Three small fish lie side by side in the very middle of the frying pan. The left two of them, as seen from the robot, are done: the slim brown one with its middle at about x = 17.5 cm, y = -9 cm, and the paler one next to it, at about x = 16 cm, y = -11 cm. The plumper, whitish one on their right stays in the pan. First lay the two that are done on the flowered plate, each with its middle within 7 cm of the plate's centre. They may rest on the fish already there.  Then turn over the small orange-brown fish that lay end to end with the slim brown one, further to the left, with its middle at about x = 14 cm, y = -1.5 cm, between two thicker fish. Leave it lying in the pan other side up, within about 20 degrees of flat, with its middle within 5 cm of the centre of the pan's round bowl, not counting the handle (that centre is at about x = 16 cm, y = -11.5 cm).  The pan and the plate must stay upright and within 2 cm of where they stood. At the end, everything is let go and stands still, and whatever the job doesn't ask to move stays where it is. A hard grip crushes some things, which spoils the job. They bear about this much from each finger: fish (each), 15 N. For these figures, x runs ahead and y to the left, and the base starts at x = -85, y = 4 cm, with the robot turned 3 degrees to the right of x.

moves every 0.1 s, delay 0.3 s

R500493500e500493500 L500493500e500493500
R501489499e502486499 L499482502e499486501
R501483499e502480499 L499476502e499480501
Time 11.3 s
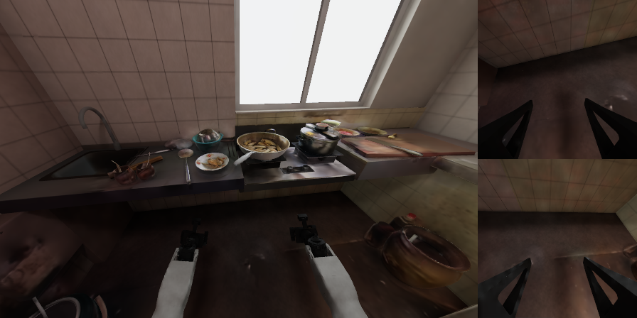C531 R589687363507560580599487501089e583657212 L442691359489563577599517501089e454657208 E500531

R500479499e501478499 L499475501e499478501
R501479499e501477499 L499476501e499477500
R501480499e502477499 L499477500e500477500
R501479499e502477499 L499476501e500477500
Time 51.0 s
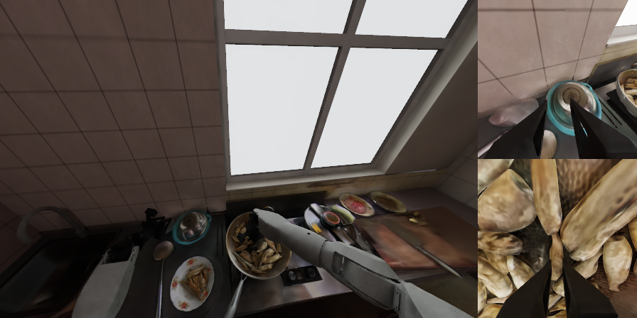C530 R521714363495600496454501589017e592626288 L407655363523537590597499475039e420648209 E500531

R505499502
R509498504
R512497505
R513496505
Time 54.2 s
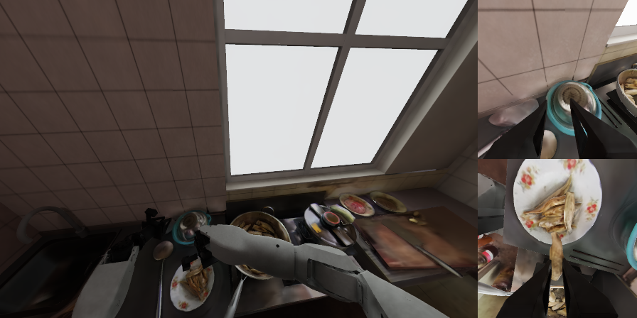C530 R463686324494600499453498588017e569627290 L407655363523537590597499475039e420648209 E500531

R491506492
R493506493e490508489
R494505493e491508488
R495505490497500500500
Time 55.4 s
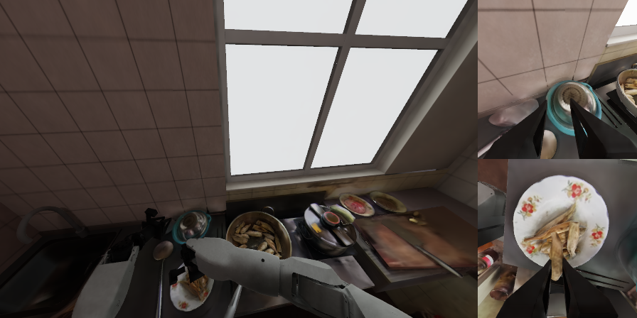C530 R452695317494600499453498588017e558632283 L407655363523537590597499475039e420648209 E500531

R501497499
R501497498
R501497499
R500497499
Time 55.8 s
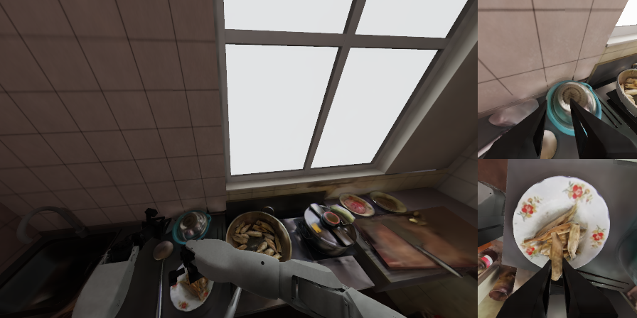C530 R452695316494600499453498588017e557633282 L407655363523537590597499475039e420648209 E500531

R500498500
hold
hold
hold
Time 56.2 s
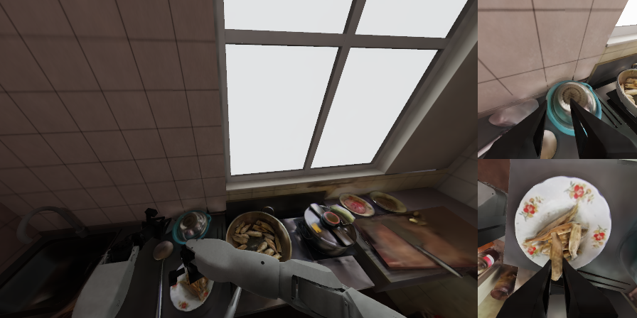C530 R452695316495600498453499588017e557634282 L407655363523537590597499475039e420648209 E500531

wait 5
R500506500
R500513500500499500500
R501516500
R501514498
R500510498
R499507498e496505490
R499507498e496506489
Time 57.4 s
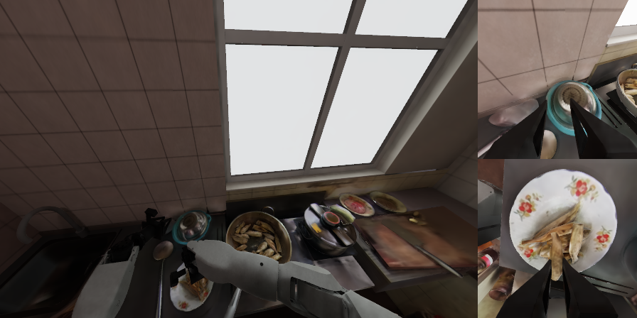C530 R453699316495600498452500588017e556635280 L407655363523537590597499475039e420648209 E500531

R500509497
R501509497
R501507499
R500503500500499500518
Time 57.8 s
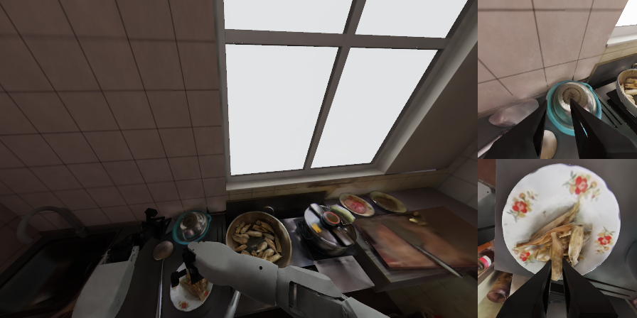C530 R452702316494600498453499588017e555636277 L407655363523537590597499475039e420648209 E500531

R499501499500499500518
R499500499500500500510
hold
hold
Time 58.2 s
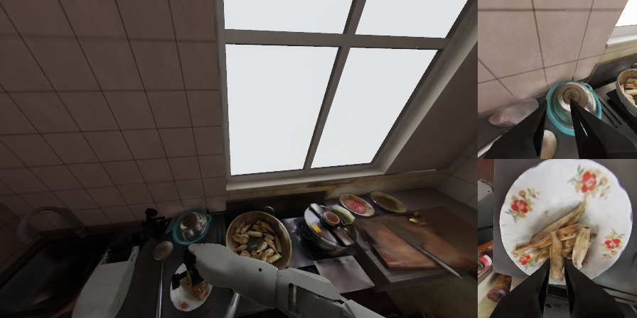C530 R453705316495600497452500588028e555637276 L407655363523537590597499475039e420648209 E500531

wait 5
R500491500
R500484500
R506470505500499502500
R512459511499499503500
